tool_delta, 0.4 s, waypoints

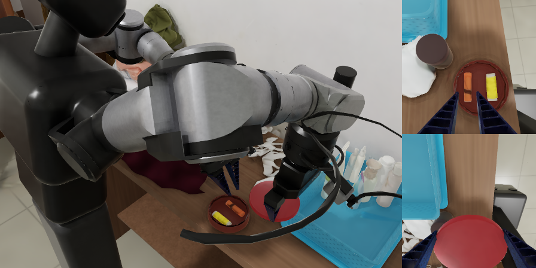R 182 625 519, -1 100 0, -68 -1 -73, 96. L 82 714 645, 39 82 -42, -72 0 -69, 28. Camera 790, 0 64 77, 100 0 0

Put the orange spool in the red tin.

R500500500500500500484 L513500482504501494501
